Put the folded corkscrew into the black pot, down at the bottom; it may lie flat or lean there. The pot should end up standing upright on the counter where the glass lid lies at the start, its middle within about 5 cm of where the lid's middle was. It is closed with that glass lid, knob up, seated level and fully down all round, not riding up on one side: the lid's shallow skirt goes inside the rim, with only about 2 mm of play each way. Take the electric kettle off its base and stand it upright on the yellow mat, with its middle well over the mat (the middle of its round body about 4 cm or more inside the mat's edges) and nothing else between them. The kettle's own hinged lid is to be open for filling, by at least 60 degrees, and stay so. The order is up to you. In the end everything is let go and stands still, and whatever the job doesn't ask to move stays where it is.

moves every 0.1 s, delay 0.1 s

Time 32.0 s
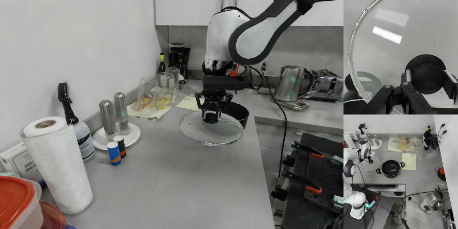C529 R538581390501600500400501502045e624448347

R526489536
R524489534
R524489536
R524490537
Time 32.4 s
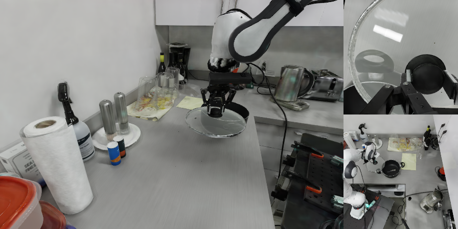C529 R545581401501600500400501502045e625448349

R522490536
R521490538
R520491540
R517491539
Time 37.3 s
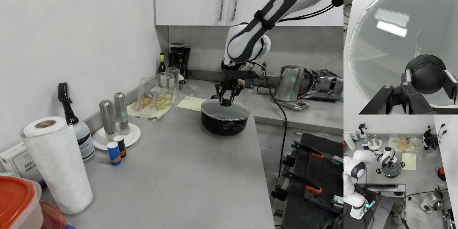C529 R569589443500600500400500503045e622454364

R498507502
R498507501
R498506501
R499504501
R499504501
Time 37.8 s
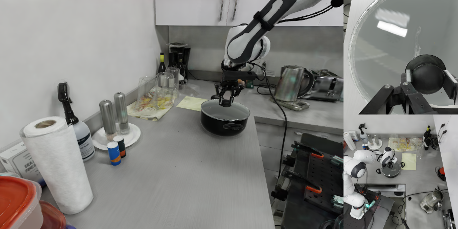C529 R569590443499600501400499503045e622455364

R499504501
R500500500
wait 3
R500500500500500500516
R500500500500500500516
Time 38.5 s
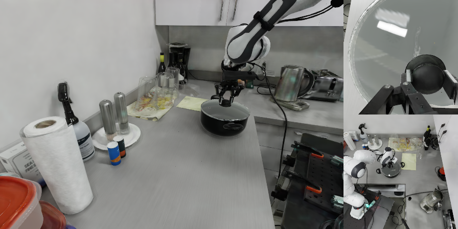C529 R568590443499600501400499503045e622455364

R500500500500500500516
R501500500500500500511
R502501499
R503501499
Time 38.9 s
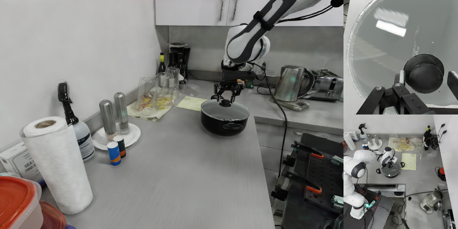C529 R568589443499600501400499502062e622455364

R502501499
R502501499
R501501499
R501501499
R501501499
R501501499
R501493486500500499521
R501486473500500500521
R501485473500500500518
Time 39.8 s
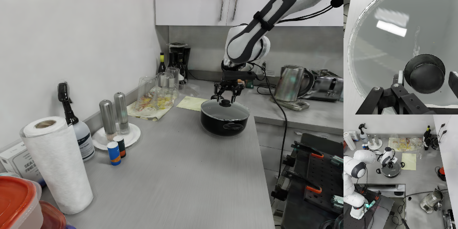C529 R568590443499600501400499502069e622454364

R501485462500501500514
R502488455501501499505
R504491454
R504496450
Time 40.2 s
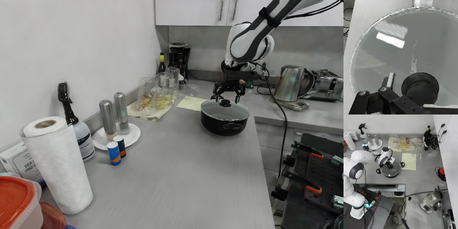C529 R567588434499600499400499501088e624452360

R504498449
R505499453
R505500456
R505500462
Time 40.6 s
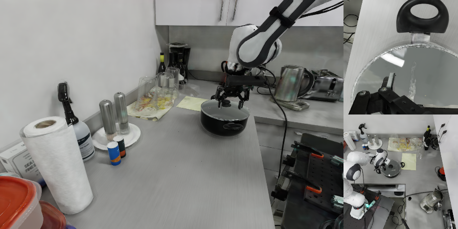C529 R567590420500600499400500501088e627449355

R504500468
R504499473
R503498477
R503496483
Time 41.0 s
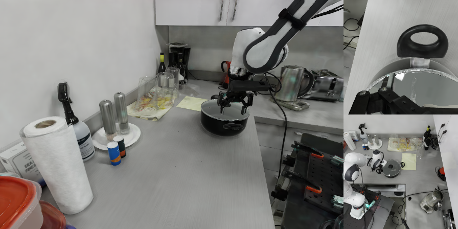C529 R567592411500600499400500501088e629448352

R503496486
R503496488
R502496488
R502496487
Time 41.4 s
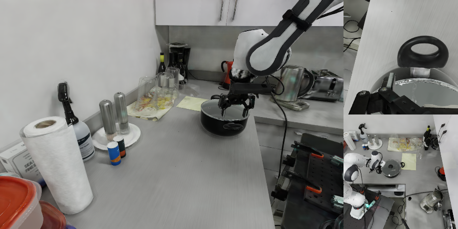C529 R567593408500600499400500501088e629448351

R501497487
R502496489
R502495492
R502494494
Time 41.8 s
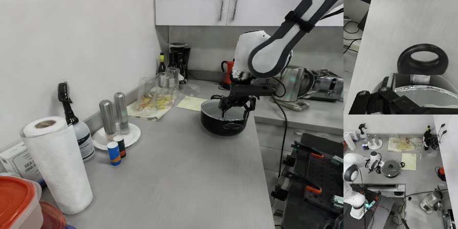C529 R567593405500600499400500501088e629448351

R502493496
R501493496
R501494496
R501496497
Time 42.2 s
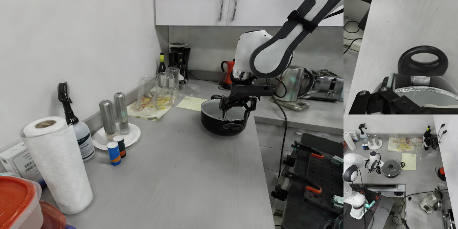C529 R567593405500600500400500502088e630447350

R502498499
hold
R501501502
R500501502
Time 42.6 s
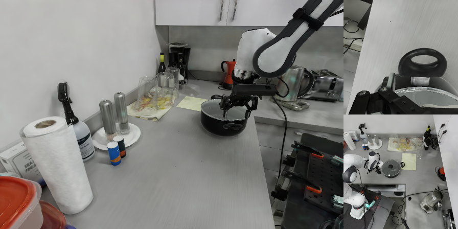C529 R568592403499600501400499502088e632446349

R500501502
R499501502
R499501501
R499501501
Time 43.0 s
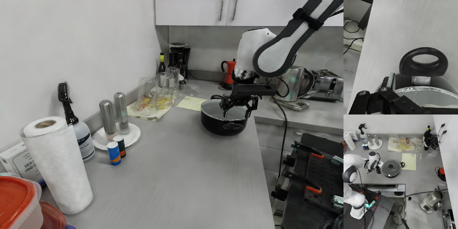C529 R568592404500600501400499503088e632446349

R499501501
R499501501
R499501501
R499501501
R499501501
R499501501
R499501501
R499501501
R499501501
R499501501
R499501501
hold
R499504501
R500506501
R500509501
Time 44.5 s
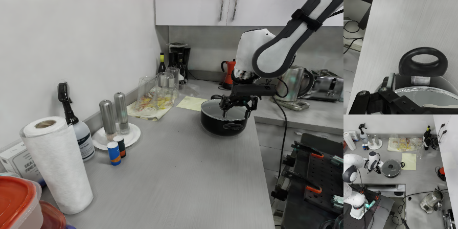C529 R568592404500600501400500502088e631447349

R500510500
R500511500
R500511500
R499510500
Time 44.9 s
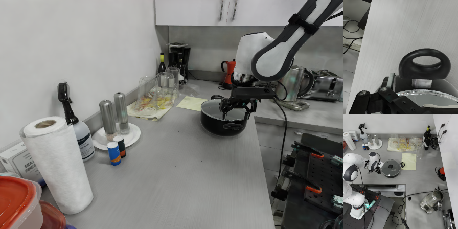C529 R568595404500600501400500502088e629448351

R499510500
R499510500
R499510500
R499508499
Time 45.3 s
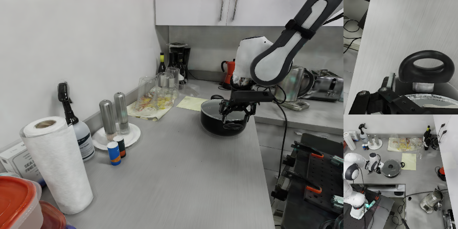C529 R568598404500600501400500502088e627449352

R499508499
R498508499
R498509499
R498509499
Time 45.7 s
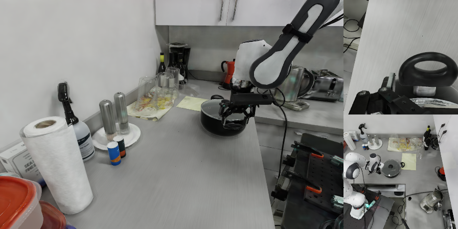C529 R568601404501600502400501502088e625450353

R498510498
R498510498
R498507498
R498504498
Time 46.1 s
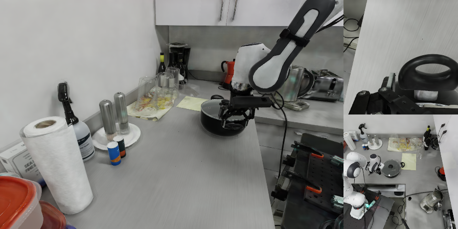C529 R568603405501600502400501502088e623451355

R498502497
R498501497
R498500497
R499500498
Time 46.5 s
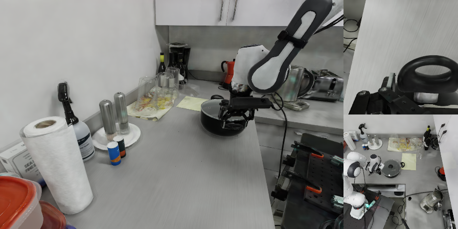C529 R568604404500600501400500502088e622451355

hold
hold
hold
hold
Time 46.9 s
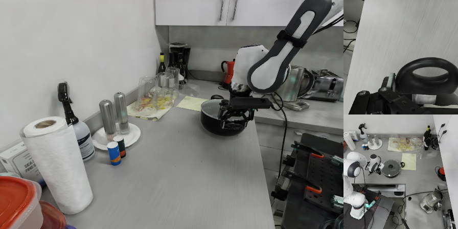C529 R567604404500600501400500502088e622451355

hold
hold
R500500499500500500460
R500500499500500500460
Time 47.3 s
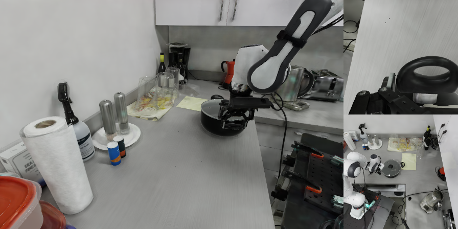C529 R568604404500600501400500502086e622451355

R500499499500500500460
R501500499500500500460
R501500499500500500460
R501500499500500500460
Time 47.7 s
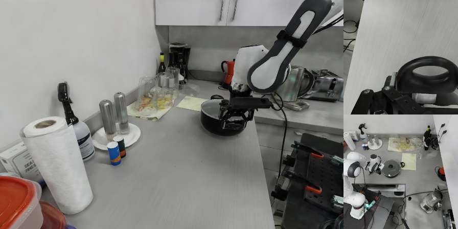C529 R568604404500600501400499502082e622451355

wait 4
R500496497
R498492495
R494490487
R490488478
R483488465
R477488454
R480488460
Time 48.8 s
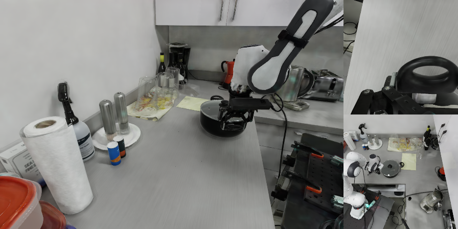C529 R565604400499600500400499503082e622451354

R479488459
R480488460
R484488469
R482488465
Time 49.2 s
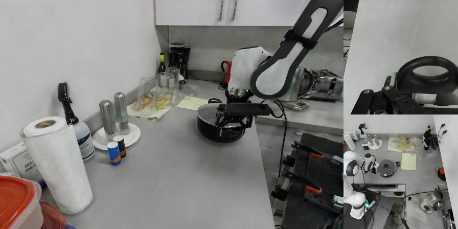C529 R559604389499600500400499503082e621450351

R480488462
R483488468
R481488464
R479488462
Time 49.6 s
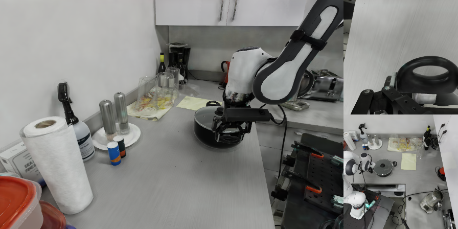C529 R555604381499600499400499503082e620450349

R482488469
R480488465
R478488463
R481488471
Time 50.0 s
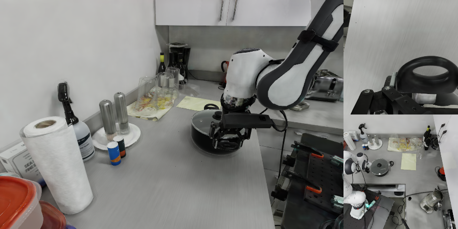C529 R550604370499600499400499502082e618450346

R477488468
R474488465
R476489472
R473489468
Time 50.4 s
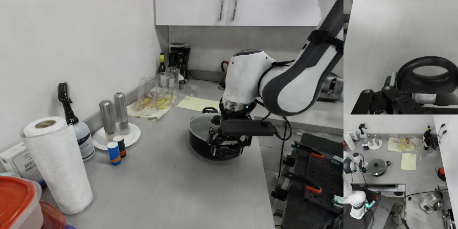C529 R546604360499600499400499502082e617450343

R470490466
R473490473
R471491469
R470491465
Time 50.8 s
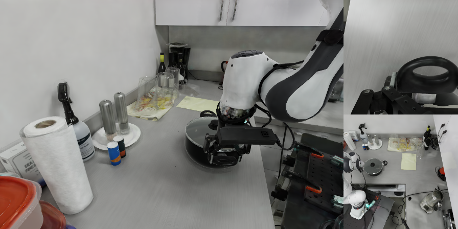C529 R541603350499600499400499502082e615451341

R473491472
R472491468
R472491469
R473491472
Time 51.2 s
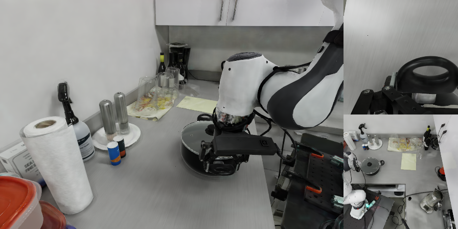C529 R536603341499600499400499503082e613452338

R475492474
R477492477
R479492481
R481492484
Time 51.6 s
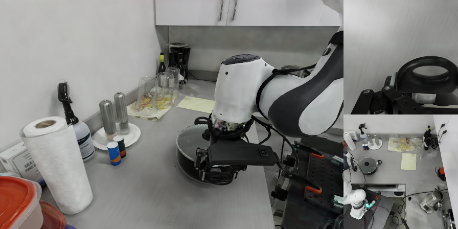C529 R532603334499600499400499503082e610453337

R483494487
R484495489
R485497490
R486496492
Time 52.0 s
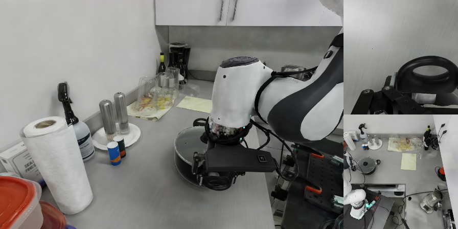C529 R530604330499600499400499503082e609454336

R487497492
R487500492
R487500492
R488500493
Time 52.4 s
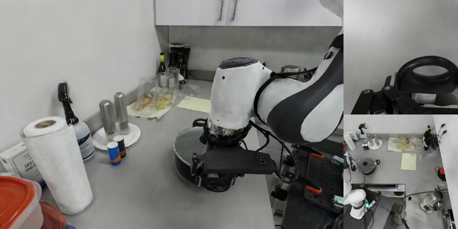C529 R529604330499600499400499503082e608454335

R489500493
R489500494
R489500494
R489500494
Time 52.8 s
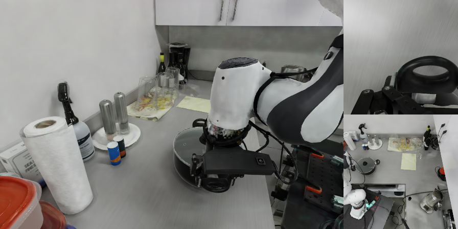C529 R529604329499600499400499503082e608455335

R490500495
R492500497
R494500499
R496500500
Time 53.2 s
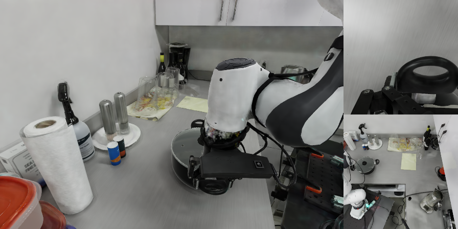C529 R527604328499600500400499503082e607455335

R498500502
R499500502
R500500503
R501500503
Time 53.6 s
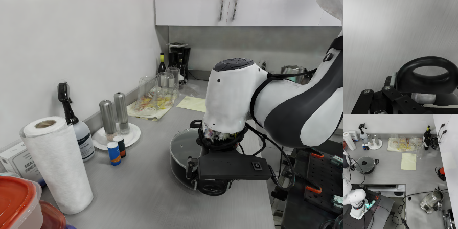C529 R526604327499600501400499503082e606456335

R502500503
R502500503
R502500503500500499514
R502500503500500499506
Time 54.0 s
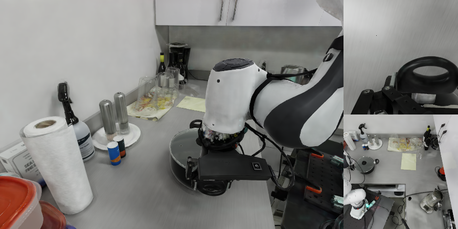C529 R526604327499600501400499502082e606456334

R502500503500500499506
R502500503
R502500501
R502500499
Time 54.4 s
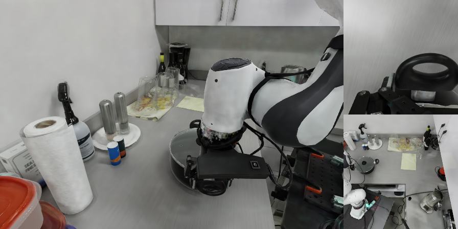C529 R526604328500600501400500502087e606456334

R502500499
R502500499
R502500499
R502500499
R502500499
R502484499
R503469500
R507454511500505501500
R511442521501509501500
R519442534502514502493
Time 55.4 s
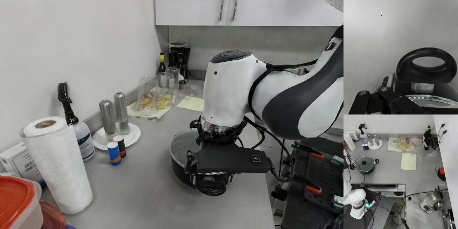C529 R526599330501600502400501503087e610453335

R526446543503518502493
R531453548503520502491
R533456549504521501500
R533458549504521501493
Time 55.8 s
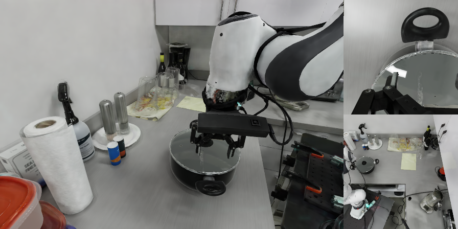C529 R530585342500600504402500518078e623448336

R532458548504521502500
R531458549505521502492
R531458550506521502500
R531459550506521502493
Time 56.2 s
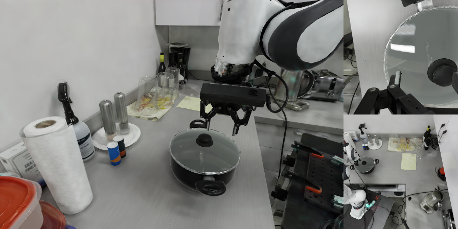C529 R537574357502600507407499537070e634444336

R530459550506521502500
R530460549506520502493
R529460549506520501500
R528460549506521501492
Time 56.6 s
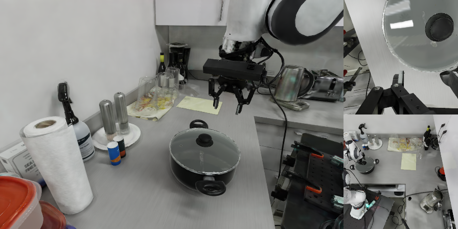C529 R545563372503599510416497554063e645443336

R527459550506521501500
R524459551506521502493
R523459551506520502500
R518465542505517501495
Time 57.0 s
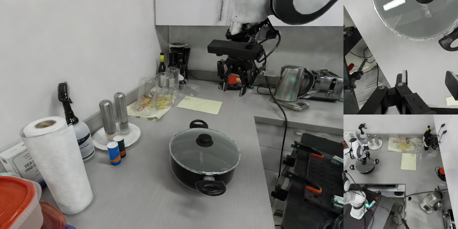C529 R553552386505599514428494569055e652443334

R514471533504514501500
R508481520504509500500
R503489511503506500500
R501493506503504500500
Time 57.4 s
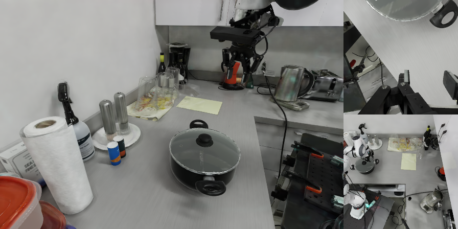C529 R557546395505599515437492577051e655443333

R500495504502503500500
R500495504502502500500
R500495504502502500500
R500495504
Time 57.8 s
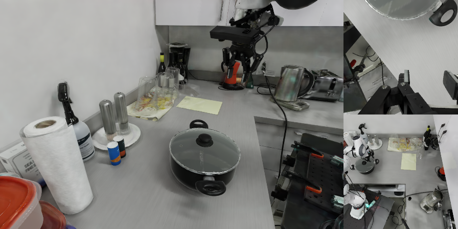C529 R557545396506599516438491578051e655443333

R500496502
R500497501
hold
hold
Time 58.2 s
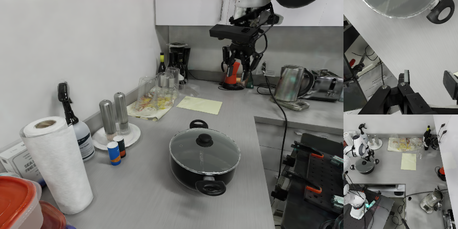C529 R557544397506598517439490579051e655443333

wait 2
R501501502e500500500
R502501509499503501500e497500500
R505502520498508502500e493500501
R508503534497513504500e489500503
R510504547495518506500e483500506
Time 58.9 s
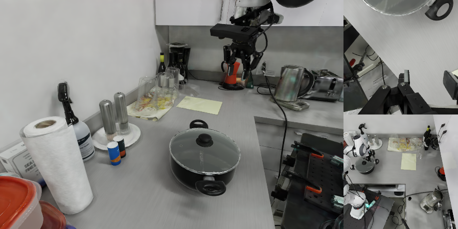C529 R559543400506598517442490581051e655443333

R512507559494522509500e477500510
R515509572493526511500e472500516
R521512583493529513500e469501522
R530513593494532514500e469502529
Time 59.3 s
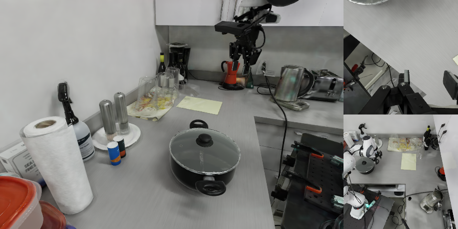C529 R567543416503599512464490593051e652443334

R541514602495534516500e472504536
R554514607497536517500e477505541
R568514610498538518500e483507546
R583514610500539518500e490509549
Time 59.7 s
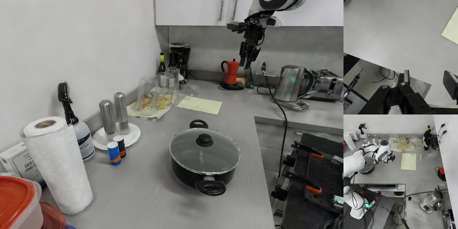C529 R581545441495600508496492600051e647443340

R598513608501540518500e498511551
R570511578502528513500e499509540
R579511573503528513500e505510539
R591511570505531513500e512511539
